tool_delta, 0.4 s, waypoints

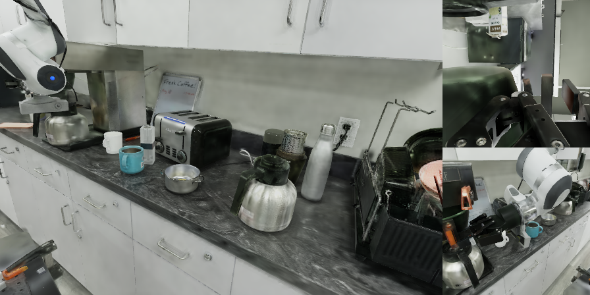R -733 129 859, -75 18 63, -64 0 -77, 39. Camera 396, 3 34 94, 100 -9 0

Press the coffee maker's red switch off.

R492524454495523502499
